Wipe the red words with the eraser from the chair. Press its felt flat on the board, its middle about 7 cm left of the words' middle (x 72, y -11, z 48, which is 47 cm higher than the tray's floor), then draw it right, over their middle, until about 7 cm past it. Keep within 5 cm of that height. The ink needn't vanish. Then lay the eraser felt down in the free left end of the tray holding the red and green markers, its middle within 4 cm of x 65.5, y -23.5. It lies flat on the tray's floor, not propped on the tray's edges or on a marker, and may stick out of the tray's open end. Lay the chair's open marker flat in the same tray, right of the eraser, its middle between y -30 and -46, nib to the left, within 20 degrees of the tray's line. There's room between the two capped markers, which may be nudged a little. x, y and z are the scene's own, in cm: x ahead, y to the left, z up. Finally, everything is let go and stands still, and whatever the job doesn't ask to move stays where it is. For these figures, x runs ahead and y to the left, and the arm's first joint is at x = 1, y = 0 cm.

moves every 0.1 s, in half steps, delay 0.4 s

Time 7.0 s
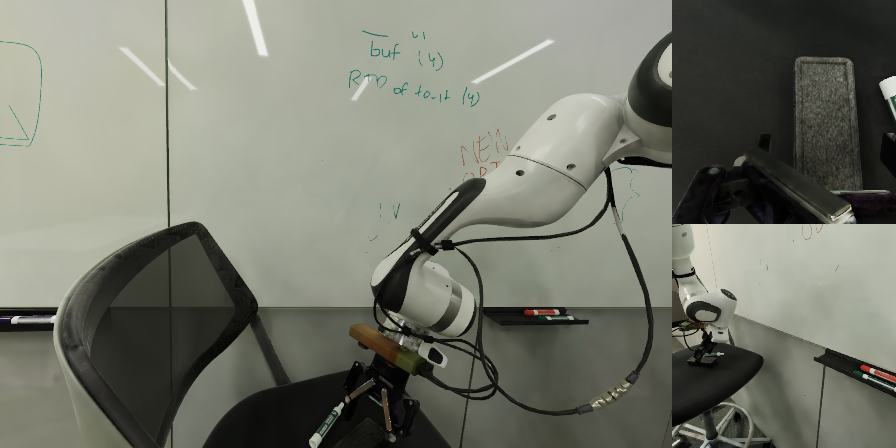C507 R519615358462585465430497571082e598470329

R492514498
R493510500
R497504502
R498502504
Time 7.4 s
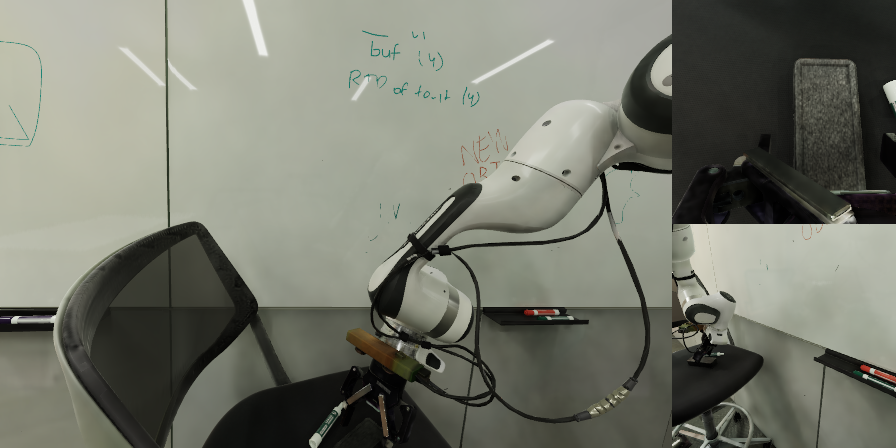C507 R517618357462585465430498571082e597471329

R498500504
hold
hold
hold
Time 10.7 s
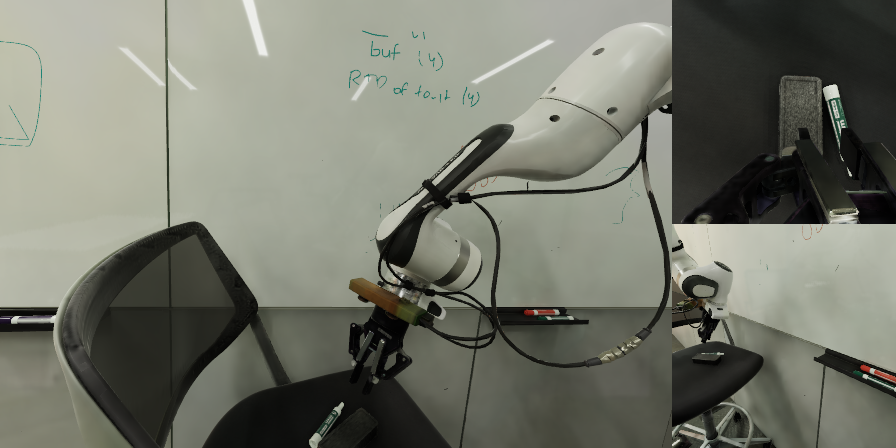C507 R519590368464591478426487566021e603454318

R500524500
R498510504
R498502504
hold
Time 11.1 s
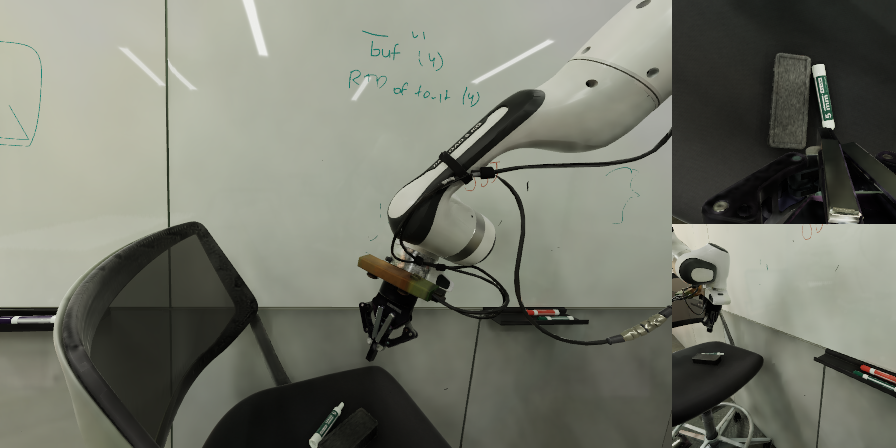C507 R522584370466592482424485564000e605449313

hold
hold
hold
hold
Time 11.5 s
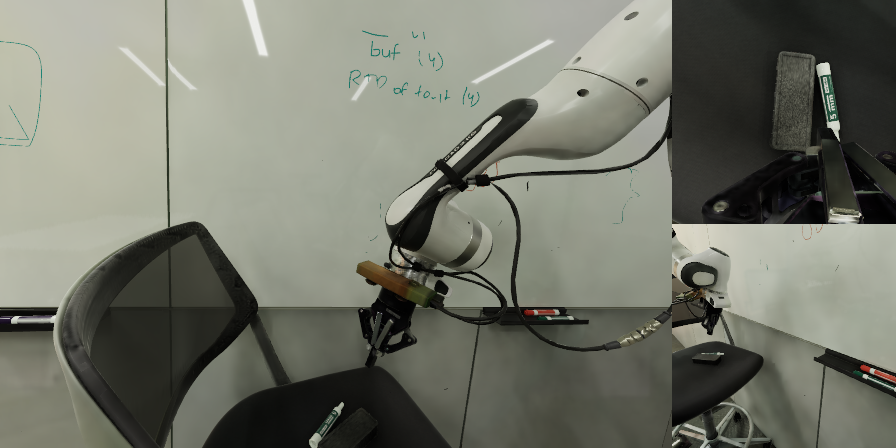C507 R522585371466592482424485564000e604450314

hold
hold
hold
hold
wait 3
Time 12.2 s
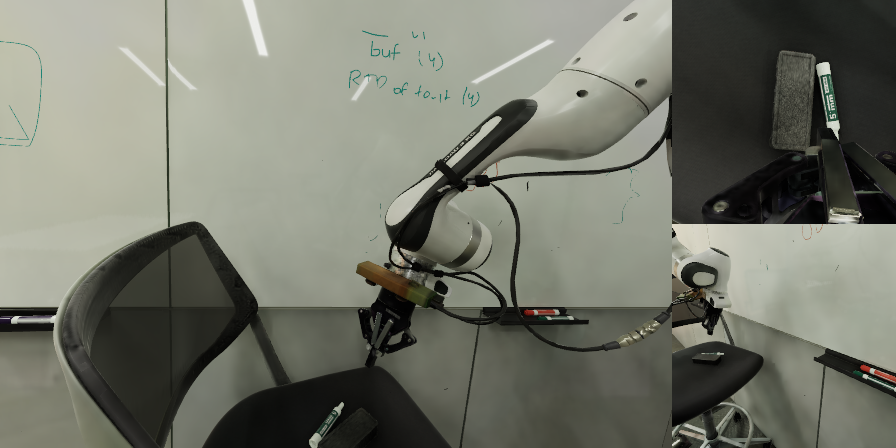C507 R522585371467592482424485563000e604450315

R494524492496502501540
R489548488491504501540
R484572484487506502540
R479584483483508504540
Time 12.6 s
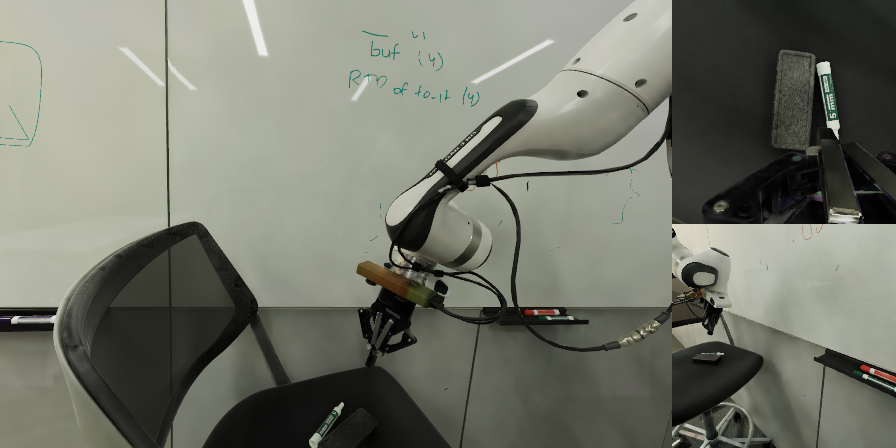C507 R522585371467592482424485563000e604451315

R474588487483508507540
R469588487483510507540
R469586490484508509540
R469580490486508507531
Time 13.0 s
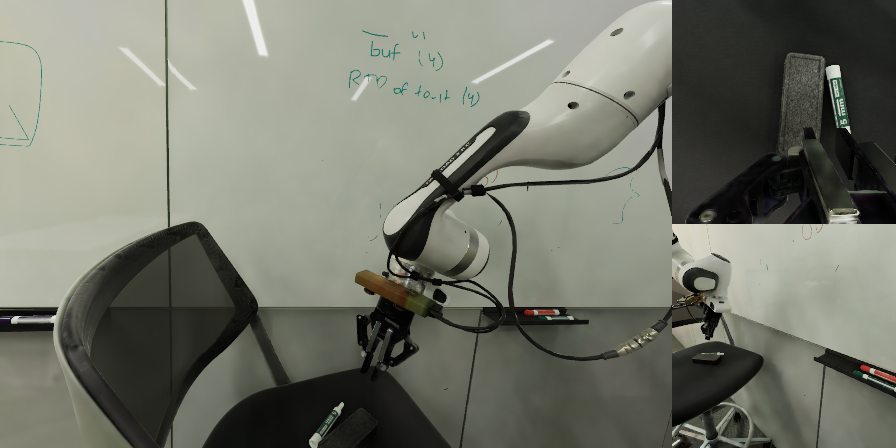C507 R521593368467592477424489564031e602455318

R474558494488508508521
R475548495490506507512
R478540496493506507500
R479534495493506507500
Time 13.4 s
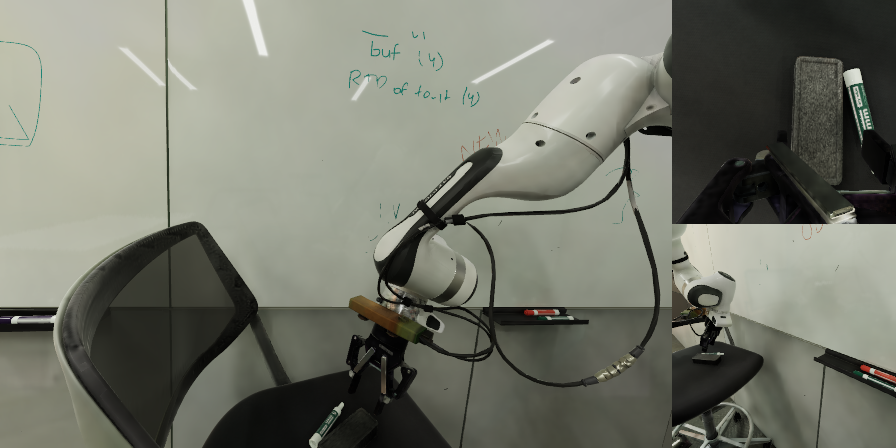C507 R519606365466589471426493567069e599463325

R481530494493506505500
R485524496495504503500
R485518496496504505500
R485516496
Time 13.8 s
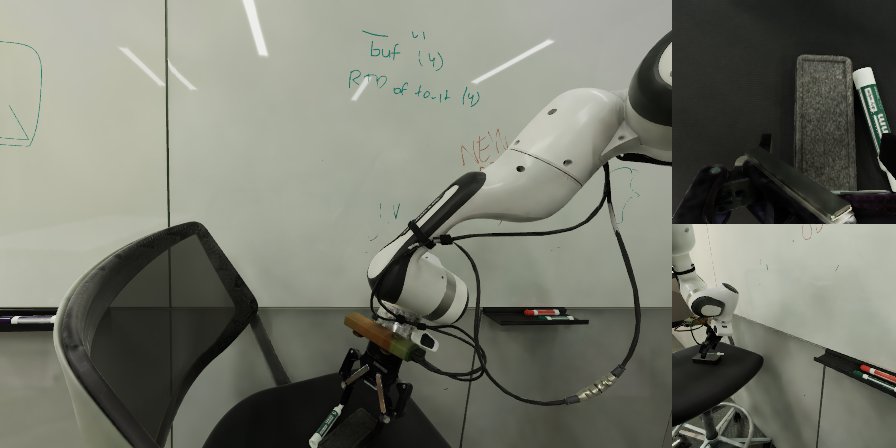C507 R517613364464587467427495569081e598470329

R485516493
R485516493
R485518493
R488512496
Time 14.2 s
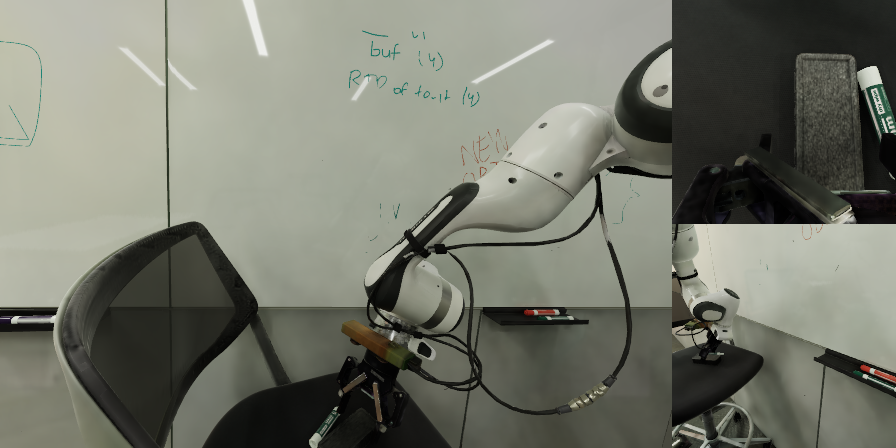C507 R516616363463586466428496569081e597473330

R489508498
R492504498
R493502500
R494500499
